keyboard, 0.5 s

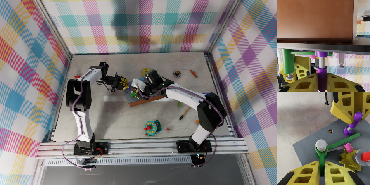R -18 816 455, -69 70 17, 24 1 97, 5. L -79 814 520, 95 28 -12, 12 -1 99, 10. Camera 959, -1 87 49, 100 1 0

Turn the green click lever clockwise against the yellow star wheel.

R> x5 L> x10
